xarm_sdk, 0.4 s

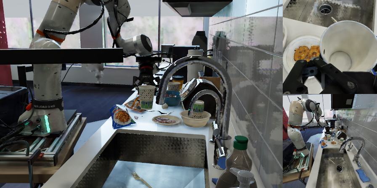R 425 216 311, 0 -72 -69, -100 -2 2, 80. Camera 370 -1110 629, 2 97 -23, 100 -2 0
arm.set_servo_cartesian([425.0, 215.7, 311.5, 178.1, -46.3, -87.6])
arm.set_gripper_position(768)

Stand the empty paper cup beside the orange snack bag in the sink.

arm.set_servo_cartesian([391.0, 57.3, 302.3, 180.1, -45.0, -93.4])
arm.set_gripper_position(774)
